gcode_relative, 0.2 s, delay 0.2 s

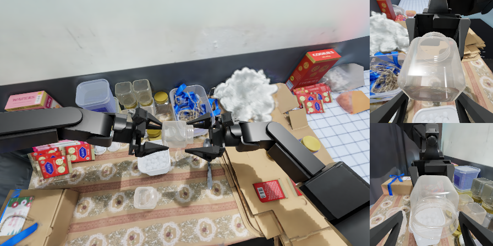R 418 12 209, -1 100 -1, 100 1 -1, 79. L 421 82 200, 5 -90 -43, -100 -6 0, 62. Base. Camera 220 24 629, 50 0 -86, -1 -100 0

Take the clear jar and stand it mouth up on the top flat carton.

T1 G91 G1 X1.2 Y3.5 Z0.1 A-0.2 B0.0 C-0.1 S79.7
T2 G91 G1 X0.0 Y0.0 Z0.0 A0.0 B0.0 C0.0 S57.2
